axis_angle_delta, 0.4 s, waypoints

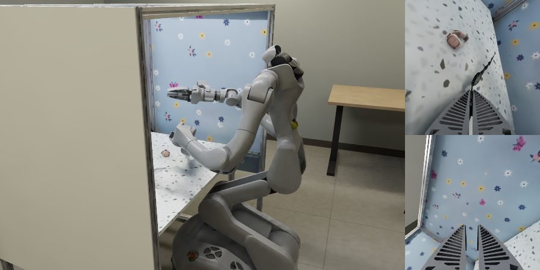R 564 -110 354, 90 43 8, 30 -46 -84, 25. L 435 -65 42, 26 -72 -64, -17 -69 71, 3. Camera -299 1606 812, 34 -87 -34, -93 -37 0

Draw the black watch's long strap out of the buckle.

right position: 0.0 0.0 0.0; rotation: -0.74 -0.28 0.62 0.1; gripper: 2.6
left position: 0.1 0.1 -0.5; rotation: -0.65 0.76 0.02 13.7; gripper: 0.0
